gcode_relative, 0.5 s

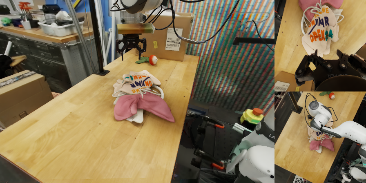R 641 -8 146, 0 0 -100, 82 57 0, 77. Camera 271 540 406, 42 -70 -57, -85 -53 2

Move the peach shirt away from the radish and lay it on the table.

G91 G1 X-2.1 Y2.0 Z-45.9
